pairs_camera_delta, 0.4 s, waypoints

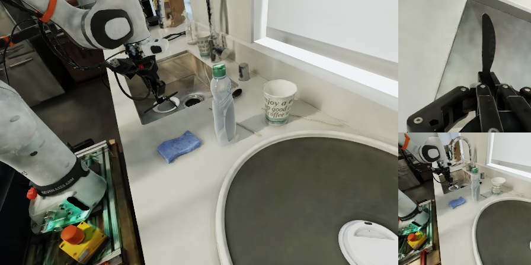R -147 -123 725, 19 74 65, -66 -40 64, 8. Camera 415, -18 -72 -67

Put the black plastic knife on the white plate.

position x=-25 y=-33 z=+105 rotation rx=-4.3 ry=-22.7 rz=-20.0 grip=-8
